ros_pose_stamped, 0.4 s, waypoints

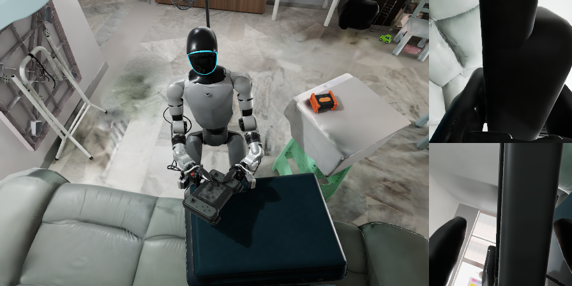R 398 -1 895, 78 57 24, 29 0 -96, 78. L 385 57 885, 70 -69 20, -28 -1 96, 33. Camera 768 18 1760, -55 0 -83, 1 100 0
right_pose: {position: {x: 0.3976, y: -0.0007, z: 0.8949}, orientation: {x: -0.572, y: 0.230, z: -0.416, w: 0.668}}
right_gripper: {position: 0.0776}
left_pose: {position: {x: 0.3848, y: 0.0569, z: 0.8853}, orientation: {x: 0.606, y: 0.187, z: 0.369, w: 0.680}}
left_gripper: {position: 0.0332}

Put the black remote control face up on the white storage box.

right_pose: {position: {x: 0.3647, y: -0.0251, z: 0.8824}, orientation: {x: -0.575, y: 0.232, z: -0.416, w: 0.665}}
left_pose: {position: {x: 0.3856, y: 0.0574, z: 0.8855}, orientation: {x: 0.605, y: 0.188, z: 0.370, w: 0.680}}
left_gripper: {position: 0.0000}
